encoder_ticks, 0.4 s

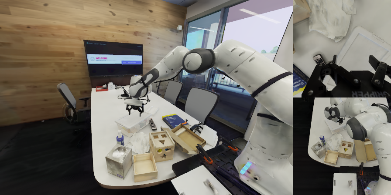R joints 27 54 -2 -78 1 136 58, 678 328 197, 5 3 -100, 56 83 5, 88. Camera -106 577 656, 86 -39 -34, -41 -91 2
2358,2668,2024,1165,2063,3591,2705,88

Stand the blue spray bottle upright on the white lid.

2388,2566,2050,1024,1985,3658,2563,88
